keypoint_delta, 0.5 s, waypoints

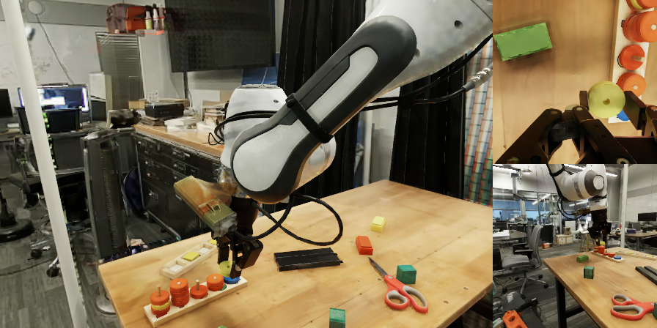R -41 347 566, -17 98 11, -58 -19 79, 36. Camera 447, -1 25 97, 100 2 0

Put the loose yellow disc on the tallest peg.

R411508487469492531512505474
